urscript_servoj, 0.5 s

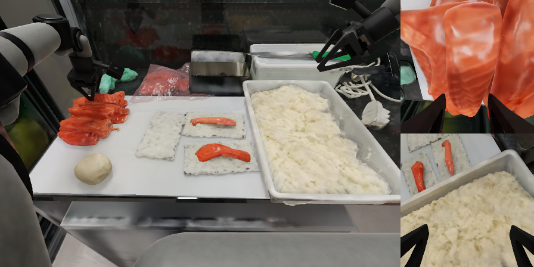R joints -72 66 -51 -90 45 36 -74, 528 -234 215, 10 64 -76, 90 -39 -21, 87. L joints -67 38 -49 -44 -23 -3 -80, 608 416 68, 2 14 -99, -100 -5 -3, 44. Torso joints 709. Base. Camera 66 60 444, 69 1 -72, 0 -100 0
servoj([-1.2586, 1.1549, -0.8982, -1.5716, 0.7918, 0.6361, -1.2959]) # right
rq_move(9) # right
servoj([-1.1611, 0.6576, -0.8502, -0.7657, -0.4014, -0.0439, -1.3921]) # left
rq_move(131) # left
set_torso([0.709])
set_base([0.000, 0.000, 0.0000])

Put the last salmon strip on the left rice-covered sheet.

rq_move(6) # right
servoj([-1.1628, 0.6551, -0.8424, -0.7657, -0.4014, -0.0542, -1.3921]) # left
rq_move(130) # left
